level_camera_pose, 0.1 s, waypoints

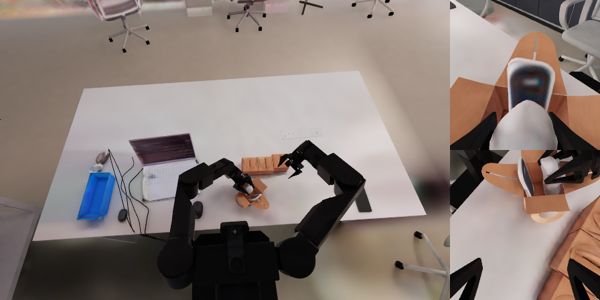R 310 1105 427, -52 76 -39, -59 0 81, 83. L 126 1204 348, 70 42 -57, -63 0 -77, 48. Camera 1311, -2 89 45, 100 2 0
R578776357448576461441500581083 L531801337570542443437500423048

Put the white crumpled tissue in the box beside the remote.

R578776357448576461441500580084 L531801337570542443437500423076
